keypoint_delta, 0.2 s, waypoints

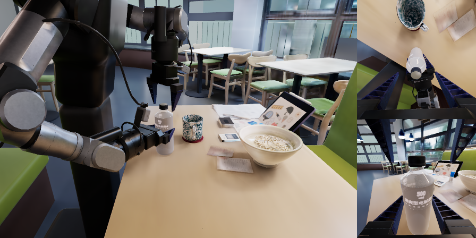R -49 366 783, 55 0 83, 83 0 -55, 67. L -52 274 775, 0 100 0, 66 0 -75, 103. Camera 468, 0 39 92, 100 0 0

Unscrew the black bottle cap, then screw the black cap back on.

R500500500534500477466500522 L499502499503500497497500504
